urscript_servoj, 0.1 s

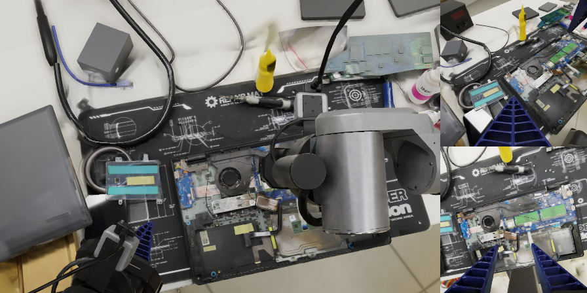R joints -66 -54 40 -126 -70 105 7, 356 -146 164, 31 -2 -95, -34 -94 -9, 53. L joints 0 26 -2 -149 43 77 101, 343 88 164, 62 -58 -53, -70 -71 -5, 0. Camera 208 20 933, 28 -9 -96, -31 -95 0
servoj([-1.1541, -0.9456, 0.7014, -2.1939, -1.2139, 1.8401, 0.1206]) # right
rq_move(124) # right
servoj([-0.0058, 0.4501, -0.0368, -2.6068, 0.7533, 1.3386, 1.7706]) # left
rq_move(255) # left

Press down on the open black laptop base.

servoj([-1.1763, -0.9021, 0.7811, -2.1033, -1.2361, 1.8045, 0.1722]) # right
rq_move(127) # right
servoj([0.0418, 0.4614, -0.0984, -2.5864, 0.7671, 1.3077, 1.8404]) # left
